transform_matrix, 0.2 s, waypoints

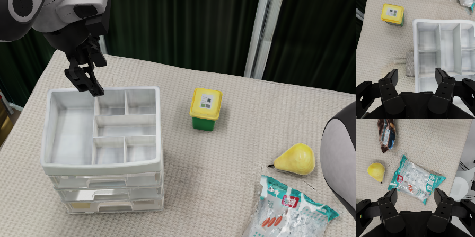R 335 -210 291, 4 0 -100, -98 -20 -4, 63. L 461 255 286, 6 -24 -97, -97 -25 0, 63. Camera 10 -2 869, 55 13 -82, 22 -97 0
right matrix: 0.198 -0.979 0.042 0.335 -0.980 -0.198 0.001 -0.210 0.007 -0.041 -0.999 0.291; gripper: 0.063
left matrix: 0.241 -0.969 0.059 0.461 -0.937 -0.248 -0.245 0.255 0.252 0.004 -0.968 0.286; gripper: 0.063

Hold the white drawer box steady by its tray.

right matrix: 0.452 -0.889 0.076 0.340 -0.892 -0.452 0.008 -0.152 0.027 -0.071 -0.997 0.264; gripper: 0.036
left matrix: 0.239 -0.969 0.069 0.463 -0.937 -0.249 -0.245 0.252 0.254 -0.006 -0.967 0.272; gripper: 0.028
